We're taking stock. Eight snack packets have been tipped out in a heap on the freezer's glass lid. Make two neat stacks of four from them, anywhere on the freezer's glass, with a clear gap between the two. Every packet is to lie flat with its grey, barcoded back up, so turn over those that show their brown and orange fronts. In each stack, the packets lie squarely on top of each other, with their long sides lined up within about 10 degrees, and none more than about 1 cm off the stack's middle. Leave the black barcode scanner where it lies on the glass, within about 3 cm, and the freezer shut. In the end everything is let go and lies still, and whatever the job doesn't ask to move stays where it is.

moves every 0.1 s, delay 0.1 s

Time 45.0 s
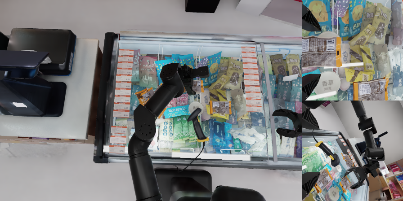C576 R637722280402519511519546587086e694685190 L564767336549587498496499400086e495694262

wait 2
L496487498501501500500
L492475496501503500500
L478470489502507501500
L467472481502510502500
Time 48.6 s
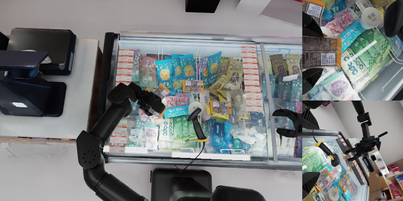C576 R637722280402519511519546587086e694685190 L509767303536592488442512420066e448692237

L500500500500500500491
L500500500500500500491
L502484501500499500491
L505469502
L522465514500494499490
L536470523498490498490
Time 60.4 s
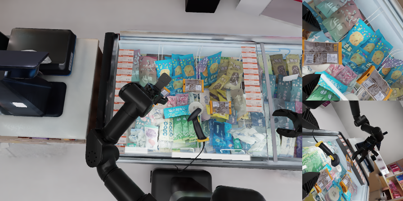C576 R637722280402519511519546587086e694685190 L513754323524590537574508433086e456703243

hold
L502510502497500499500
L504520505495500497500
L504528506494499497500
L502531506494499497500e503496504
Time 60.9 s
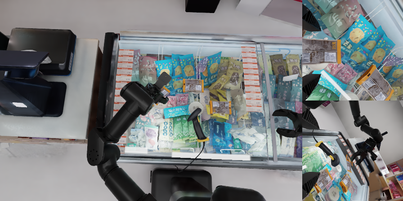C576 R637722280402519511519546587086e694685190 L514761324527591532574501433086e457703243

L501526503497500498500e500496501
L495520501
L498512500
L499509498
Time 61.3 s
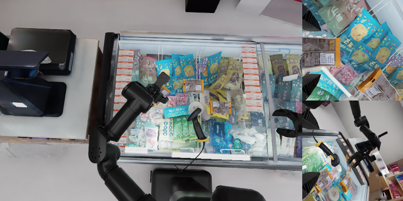C576 R637722280402519511519546587086e694685190 L515770325529591530574498433086e458703244

L499504500
L499502500e499495501
Le499494501
L497499501
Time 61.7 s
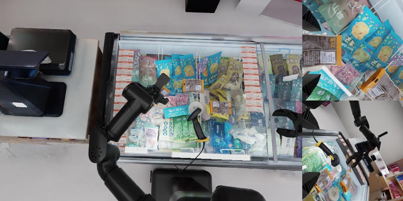C576 R637722280402519511519546587086e694685190 L515771325529591529574498433086e458703243

L498499501
hold
hold
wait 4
L500500501499500500471
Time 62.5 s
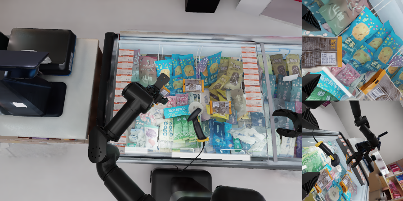C576 R637722280402519511519546587086e694685190 L515771325529591530574498433086e457703244

L500500501499500500471
L501500500500500500476
L500500499500500500490
L500500500500500500491
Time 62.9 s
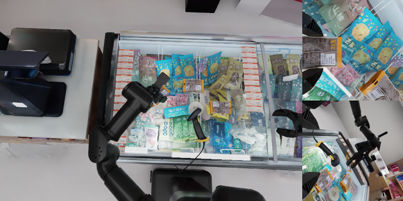C576 R637722280402519511519546587086e694685190 L515771325529591530574498433067e458702244

L500500500500500500491
L501500500500500500491
L502485499
L504470499500501500490
L518460500501505499490
L532459496501509499490
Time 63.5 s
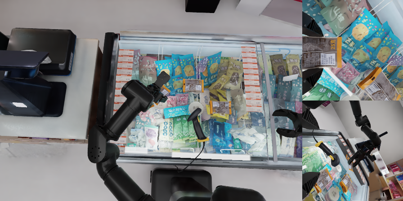C576 R637722280402519511519546587086e694685190 L517762324529591528573498431066e459699246

L547466491501513498490
L555473489502516498490e516479515
L558479487502517499490e520478516
L558480487502517499490
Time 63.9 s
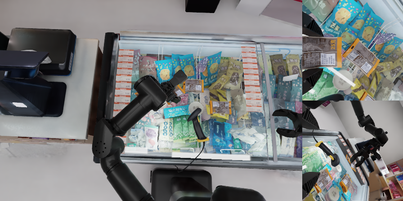C576 R637722280402519511519546587086e694685190 L539750319537590521556496417066e466692252

L560483487501517499490
L560487486501517499490
L560491487501516498490
L560495487501516498490
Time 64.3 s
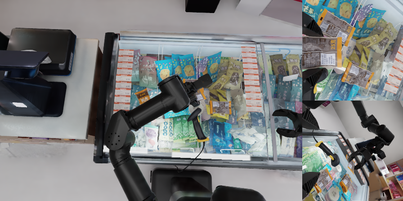C576 R637722280402519511519546587086e694685190 L564745313544589512534496406066e479687258

L559503487501516499490
L558509487501516499490
L553521488501516499490
L549529489501516498490
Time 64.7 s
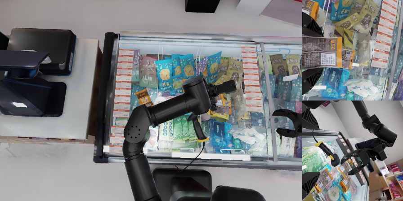C576 R637722280402519511519546587086e694685190 L586747308548588503513496401066e492686262

L536535491500512499490
L525537493499508500490
L512531497500504500490
L504525498
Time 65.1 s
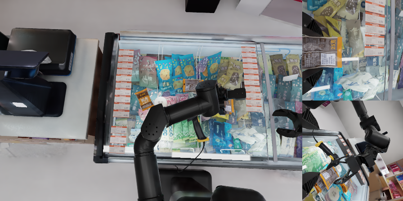C576 R637722280402519511519546587086e694685190 L601762304549587495495497400066e503691263

L500514501
L500508500
L501503501
hold
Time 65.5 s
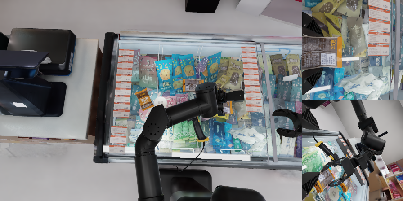C576 R637722280402519511519546587086e694685190 L601766304549587495496497400066e504694263

hold
hold
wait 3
L500500500500500500520
L500500500500500500520
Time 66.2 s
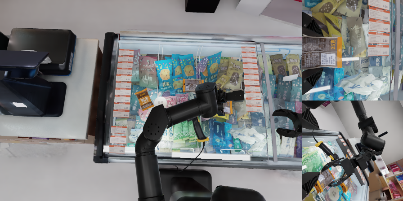C576 R637722280402519511519546587086e694685190 L601766305549587495496497400068e504694263

L500500500500500500516
L500500500500500500507
hold
hold
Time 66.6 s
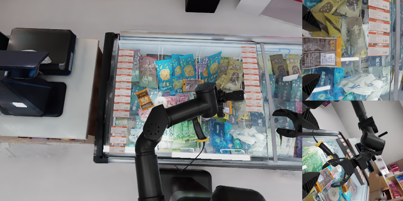C576 R637722280402519511519546587086e694685190 L601766305549587495496497400086e504693263

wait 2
L496486500500498500500
L492472501500496500500
L480461504501487500500
L468460505501480500500
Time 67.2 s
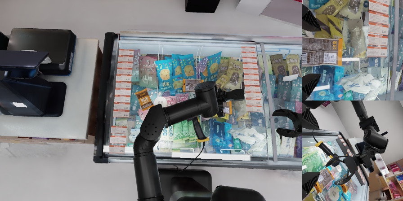C576 R637722280402519511519546587086e694685190 L596758305548588500506497400086e499692263

L457464505500476499500
L453470505500473499500
L448481505500472499500
L447487504500471499500
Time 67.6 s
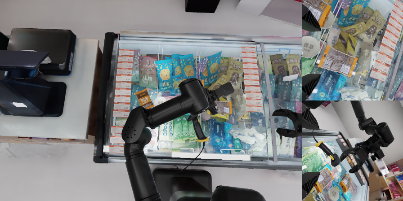C576 R637722280402519511519546587086e694685190 L578746308544587520542499409086e487695260

L437495506500468499500e453512483
L426499509500463500500e438503476
L417505510499460502500e435503470
L421512505498463502500e444508467
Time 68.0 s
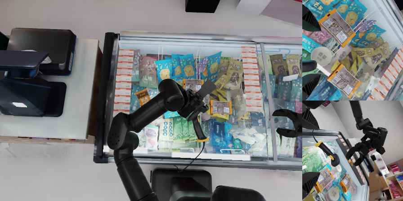C576 R637722280402519511519546587086e694685190 L554744312532587538578498438086e472701253

L435515503499470501500
L445513501500472500500
L444511503501472500500
L444511503500472500500
